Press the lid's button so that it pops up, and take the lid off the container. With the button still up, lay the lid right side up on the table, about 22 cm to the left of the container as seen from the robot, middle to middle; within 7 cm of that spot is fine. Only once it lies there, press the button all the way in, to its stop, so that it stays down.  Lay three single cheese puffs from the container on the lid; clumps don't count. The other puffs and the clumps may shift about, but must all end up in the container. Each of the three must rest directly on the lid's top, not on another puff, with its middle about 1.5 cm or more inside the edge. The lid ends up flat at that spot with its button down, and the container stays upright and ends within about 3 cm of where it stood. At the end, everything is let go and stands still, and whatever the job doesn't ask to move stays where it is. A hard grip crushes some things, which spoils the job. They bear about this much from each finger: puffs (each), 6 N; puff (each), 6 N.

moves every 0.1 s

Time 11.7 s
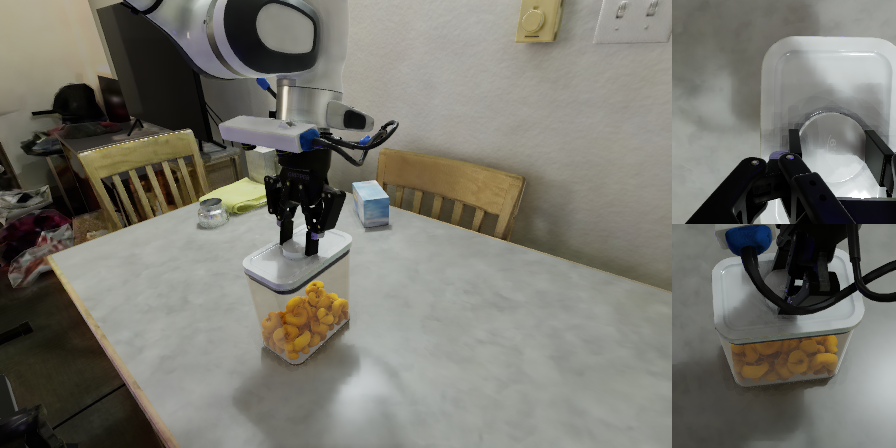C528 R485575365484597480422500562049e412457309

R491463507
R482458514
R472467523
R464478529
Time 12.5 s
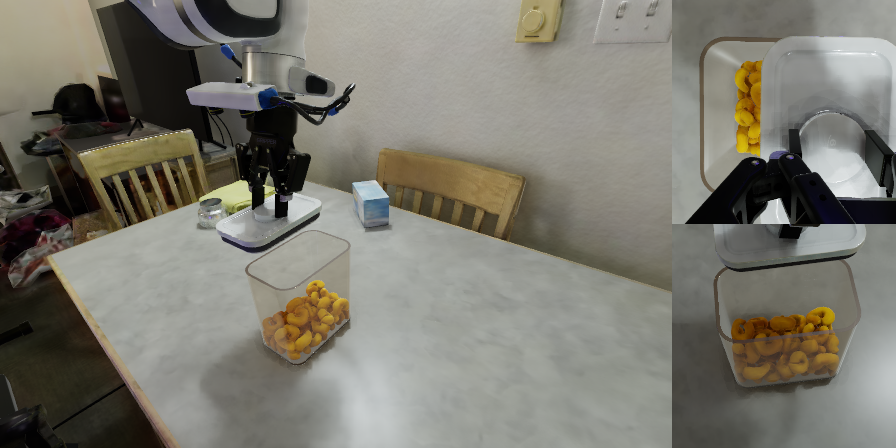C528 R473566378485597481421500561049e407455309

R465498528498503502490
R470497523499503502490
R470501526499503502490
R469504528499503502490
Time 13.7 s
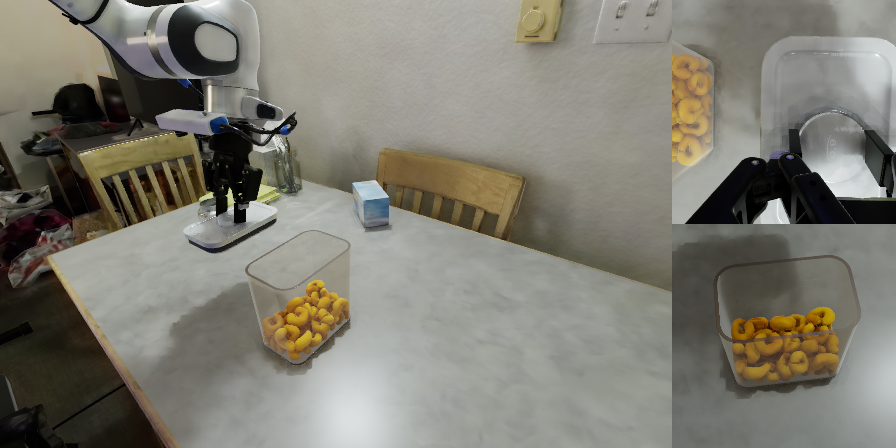C528 R451578397486597479421501561049e404460319

R488539517501504502490
R490532514501503502490
R491534513500503502490
R491536512501504501490
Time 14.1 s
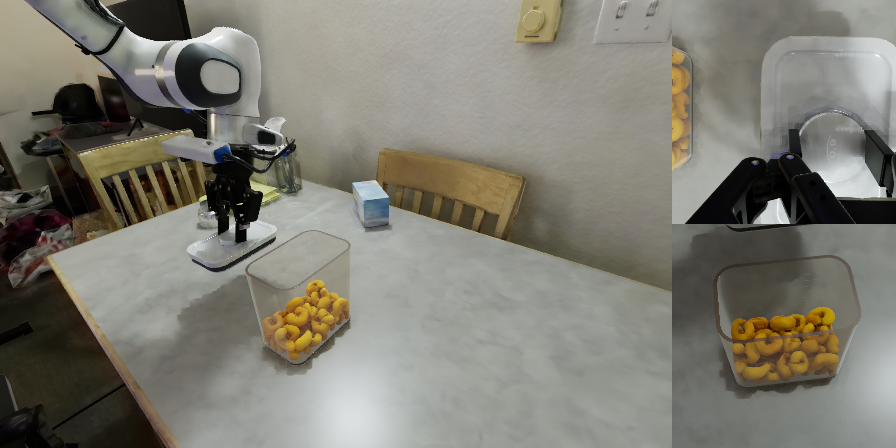C528 R449590399485597479420501560049e406464324

R492537513501504501490
R492532511501504501490
R493529510500504501490
R494523510501504501490
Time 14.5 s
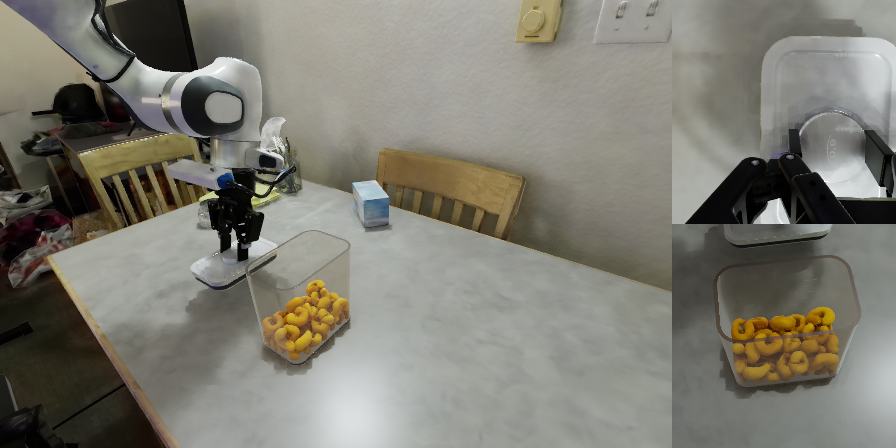C528 R448600400485597479420501561049e408469328

R495519511501504501490
R495516510501504501490
R495513509500504501490
R495508509500504501490
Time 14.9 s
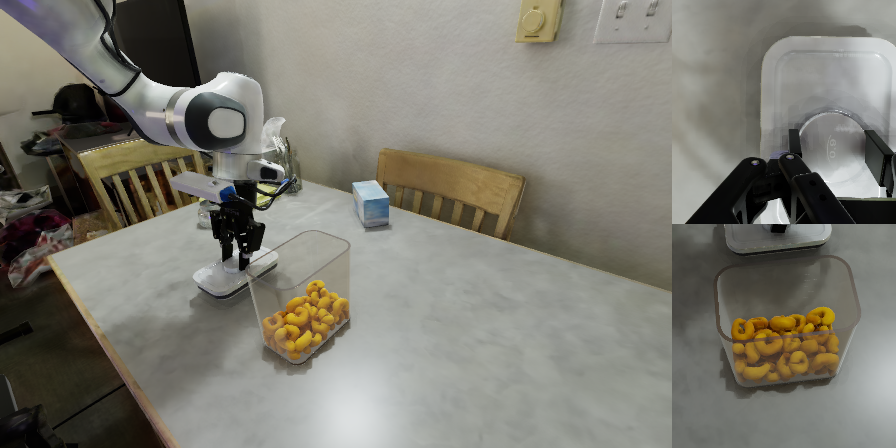C528 R447605400485597479421501561049e408471330

R496507509501504501490
R496507509501503501490
R496508508501503501490
R496509507501503501490
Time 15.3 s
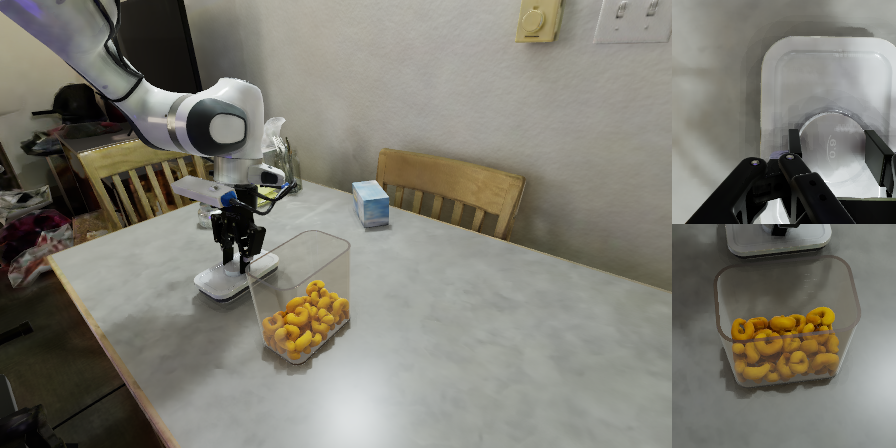C528 R447607401485597479421501561049e409473330

R496508507501503501490
R496505507500503501490
R496502507500503501490
R496501507500503501490
R496501506500503501490
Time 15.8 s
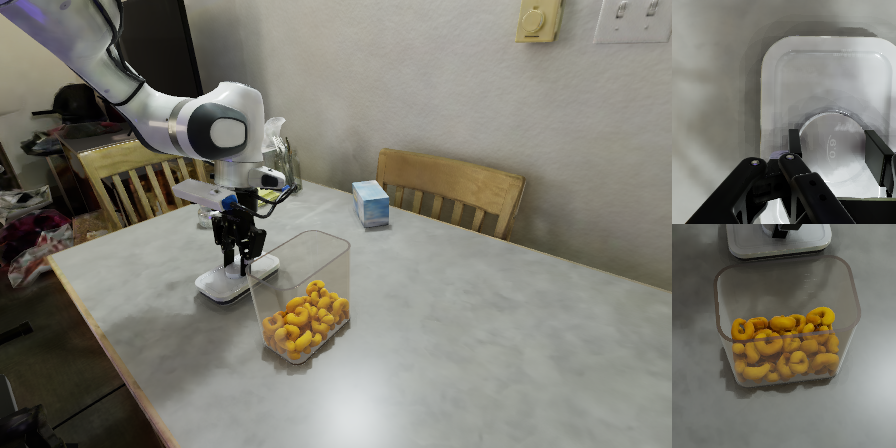C528 R447609401485597479421501561049e409474331

R496501506500503501490
R497501505500503501490
R498501502
hold
